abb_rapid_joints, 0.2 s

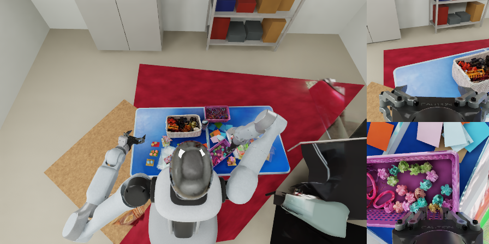R joints 43 57 -143 87 110 -19 -17, 348 -339 20, -15 9 -98, 56 -81 -16, 26. L joints 102 -39 -54 -126 -51 32 2, 417 316 242, 77 -24 -59, -30 -95 -1, 101. Camera -117 35 1432, 46 -2 -89, 0 -100 2
T_ROB_R: MoveAbsJ [42.6,57.2,-142.9,87.0,110.3,-19.3,-16.9], vmax, fine, tool0;
T_ROB_R: g_MoveTo 26.2;
T_ROB_L: MoveAbsJ [101.7,-38.9,-53.7,-126.5,-51.1,32.3,2.1], vmax, fine, tool0;
T_ROB_L: g_MoveTo 101.0;

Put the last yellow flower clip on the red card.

T_ROB_R: MoveAbsJ [42.5,57.2,-142.9,86.9,110.3,-19.3,-16.9], vmax, fine, tool0;
T_ROB_R: g_MoveTo 25.0;
